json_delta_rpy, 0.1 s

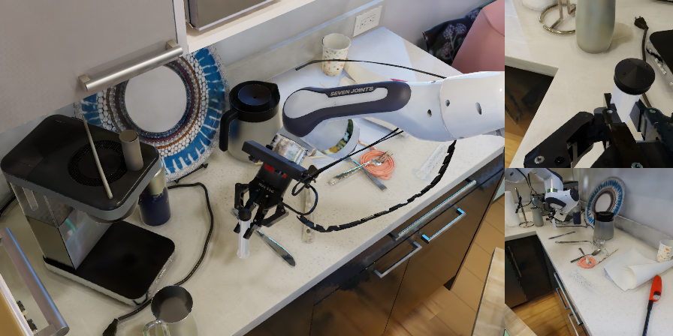R 676 168 122, 15 81 -56, 99 -16 2, 21. Camera 319 825 1100, 31 -61 -72, -89 -46 0

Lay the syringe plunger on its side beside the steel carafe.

{"arm": {"rotation": {"roll": 0.1, "pitch": -0.1, "yaw": 0.0}, "grip": 0.00}}
